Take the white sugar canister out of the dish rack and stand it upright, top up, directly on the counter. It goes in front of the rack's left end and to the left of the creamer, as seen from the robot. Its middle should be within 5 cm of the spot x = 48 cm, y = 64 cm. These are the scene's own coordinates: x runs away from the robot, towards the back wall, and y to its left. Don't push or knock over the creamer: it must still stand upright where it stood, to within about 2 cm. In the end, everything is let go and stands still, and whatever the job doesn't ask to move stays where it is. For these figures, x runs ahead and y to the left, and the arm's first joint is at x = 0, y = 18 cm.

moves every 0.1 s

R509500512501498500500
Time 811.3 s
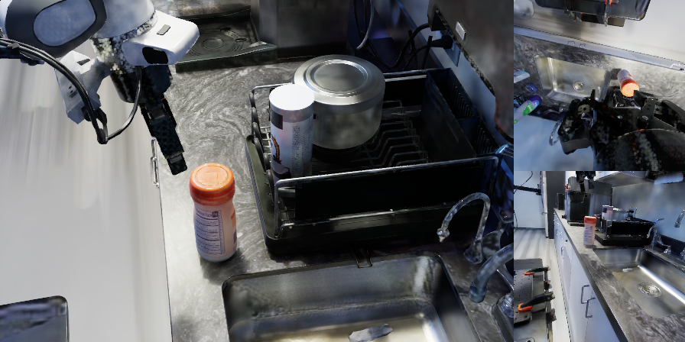C541 R470667447523597497468510594083e356588385

R518499524502496499500
R518499525502496499500
R523498532502495499500
R528498537503494499500
R532496541503493498500
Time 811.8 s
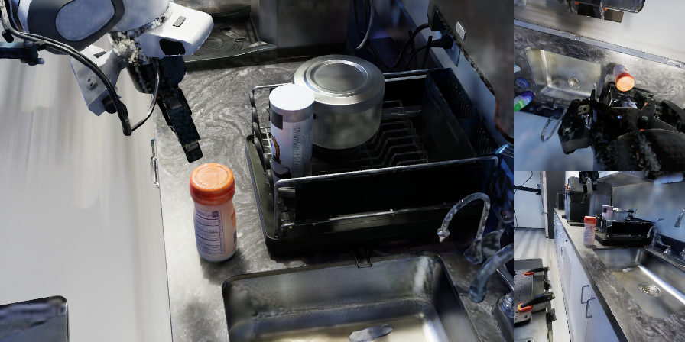C541 R476668455524597501464508593083e363587387

R534497544503493498500
R536497545502493498500
R536497545502493498500
R537496545503492498500
R538496546503492498500
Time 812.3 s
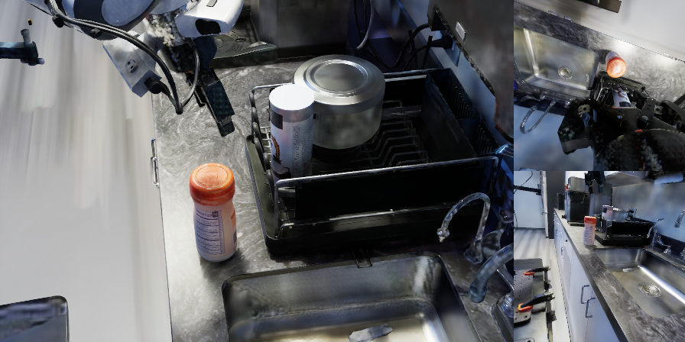C541 R486667470525597507458505590083e376586393

R537496544503492498500
R537497545503492498500
R537497546503492498500
R536498546503493498500
R537501546503493497500
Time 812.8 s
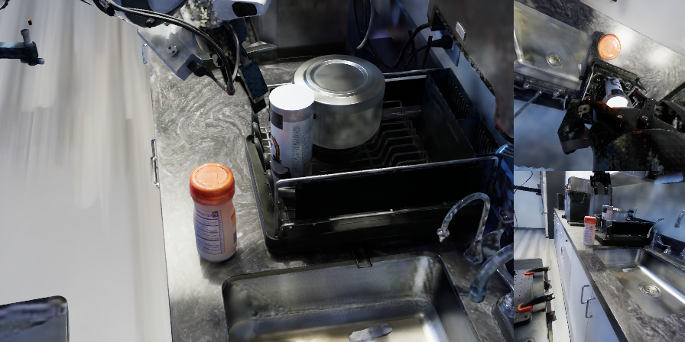C541 R496667482526596512451502587083e389588397

R536503544503493497500
R533504540502493498500
R528503534502494498500
R524504528502495498500
R520505522502495498500
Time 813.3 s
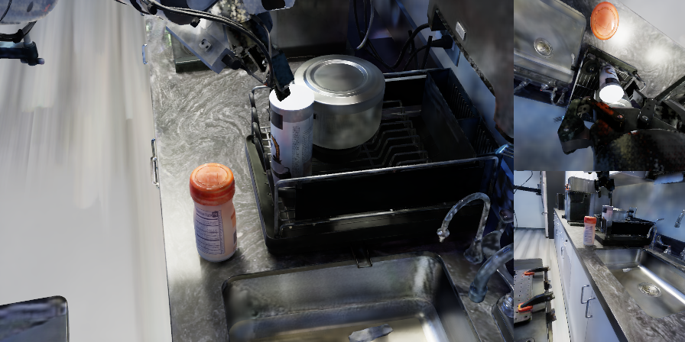C541 R506670495526595517446500584083e402592403

R517505518501496497500
R514505515501496497500
R512503513501496497500
R511502512501497498500
R511502511501497498500
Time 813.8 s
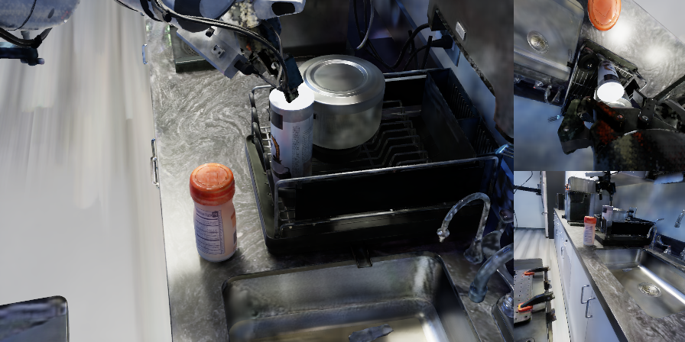C541 R509674498526595519444499583083e406594405

R511502511500497498500
R510501510500497497500
R508499509500497497500
R507497507500498498500
R506496506
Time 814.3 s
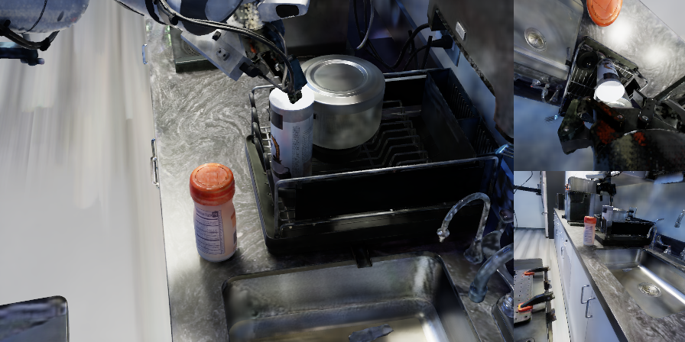C541 R510675500526595519443499582083e408595405

R506496505
R505496504
R504497504
R503498502
R502499501
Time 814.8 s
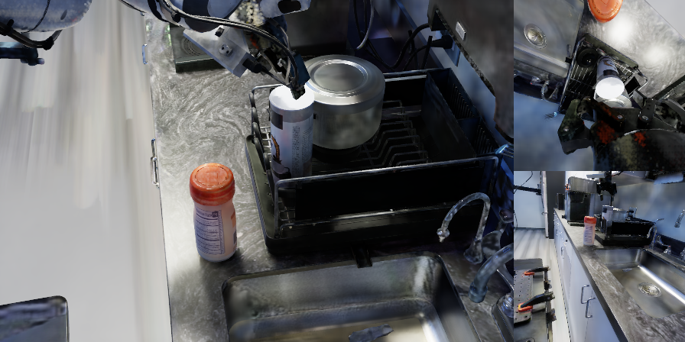C541 R511674501527594520442500582083e409595406

hold
hold
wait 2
R499504496
R500508493
R502516495
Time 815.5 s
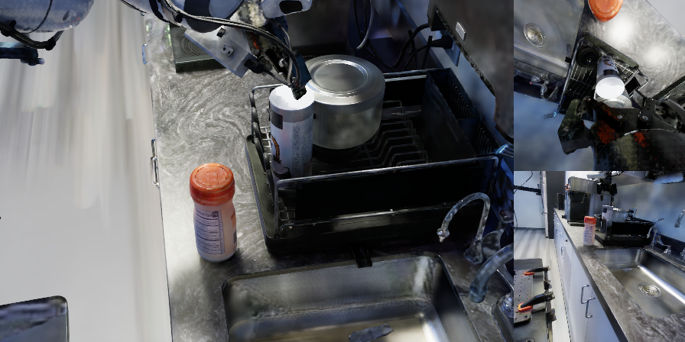C541 R512675501527594520442500581083e410596406

R505523497
R507528499
R508529501
R506522501
R504519501
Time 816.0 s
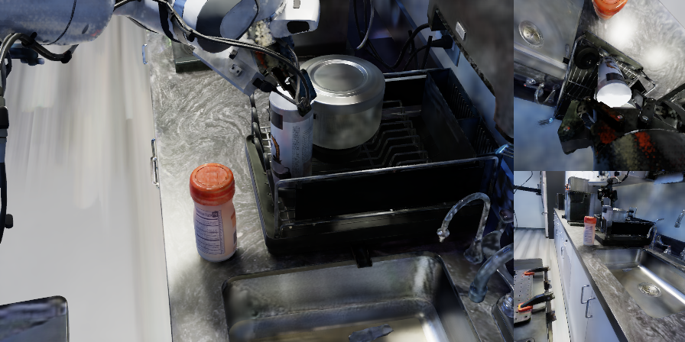C541 R514683501526595519441500581083e413598407

R503515501
R503512501
R503511500
R502508500
R503508500
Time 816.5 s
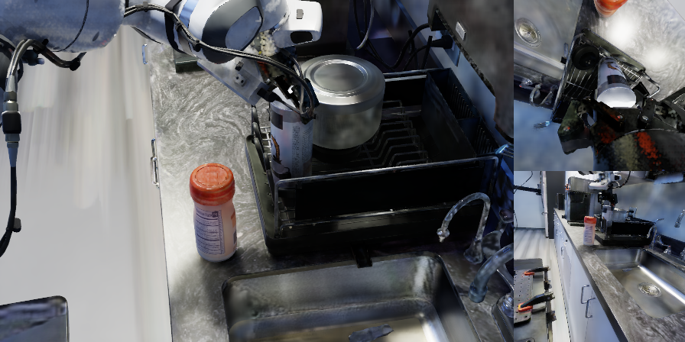C541 R515688502526595519440500580083e416600408

R503508500
R503509501501502499500
R503509501501502499500
R502506501501503499500
R501503500501503499500
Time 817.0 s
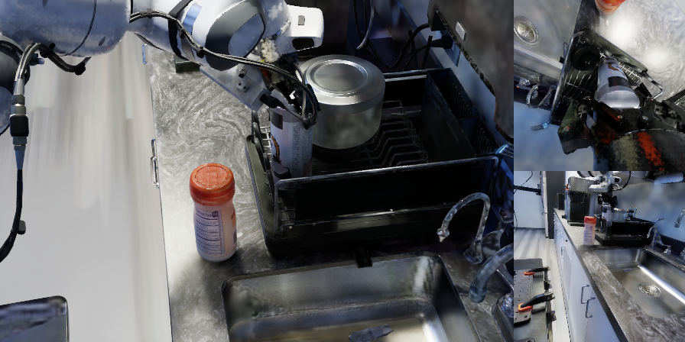C541 R516691503526595519440500580083e417601409

R501501500501503499500
R501500499502503499500
R501500499502503499500
R500500498501503499500
R498501498
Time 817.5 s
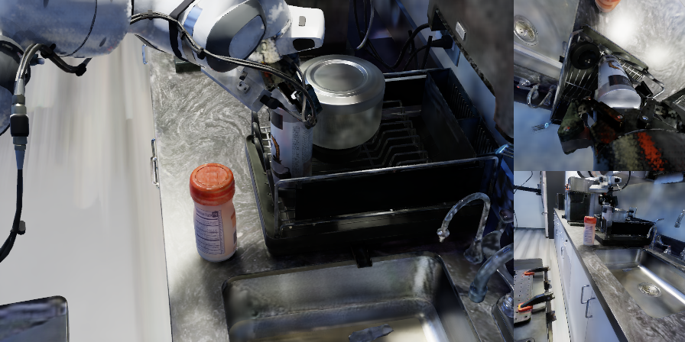C541 R516691503527594520441500581083e417601409

R497501498
R497500498
R498499498500500500460
R499498497500500500460
R499497497500500500460
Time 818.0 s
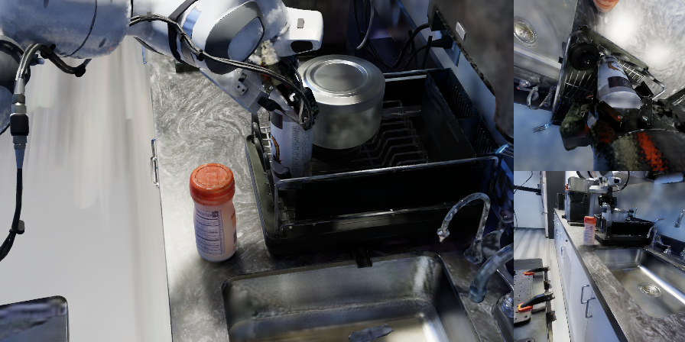C541 R516692503528594520442500581075e417601409

R499498498500500500460
R499498498500500500460
R499498498500500500460
R499498498
R499498498
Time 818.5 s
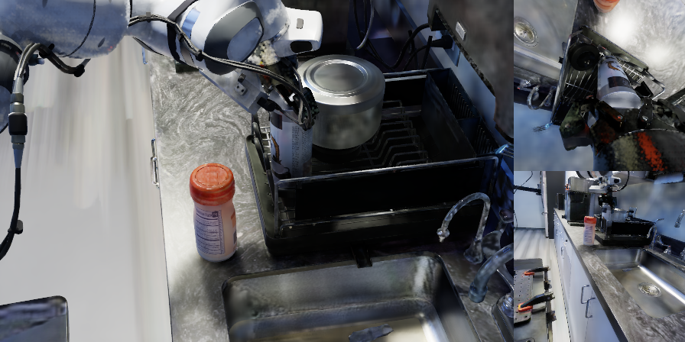C541 R516691503528594520442500581075e417600409

R499498499
R500498499
R500488500
R500478500
R500457500
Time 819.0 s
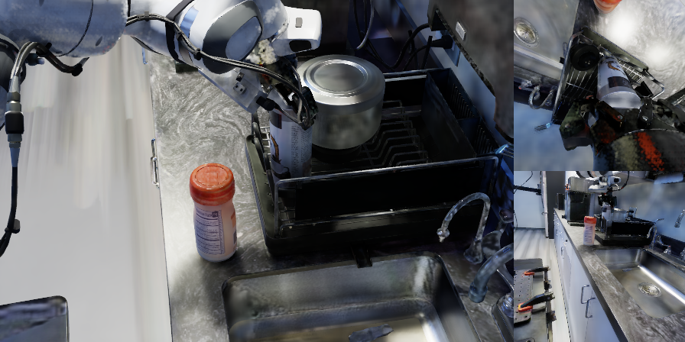C541 R516690502528594520442500582075e416600409

R500439501
R500423502
R500416504
R495416508501497501490
R492418511501497502490
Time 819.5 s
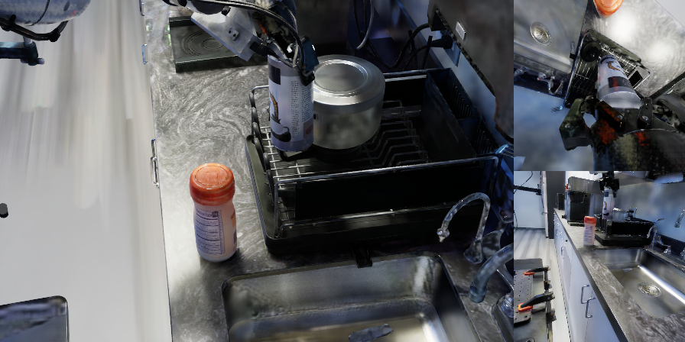C541 R515664501530594518444502583075e409596406

R481437517501496502490
R472454523501496502490
R465469527501496502490
R460481528501497503490
R458488528501499503490
